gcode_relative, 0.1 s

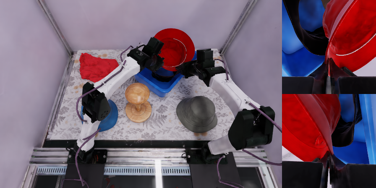R 422 -177 216, 73 23 -64, -61 -20 -77, 0. L 440 -80 224, 65 -29 -70, 44 -61 66, 2. Camera -123 12 859, 51 2 -86, 0 -100 -2

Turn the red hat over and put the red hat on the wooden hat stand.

T1 G91 G1 X0.0 Y0.0 Z0.0 A0.0 B0.0 C0.0 S0.0
T2 G91 G1 X-0.1 Y-0.4 Z0.0 A0.0 B0.0 C0.0 S0.0
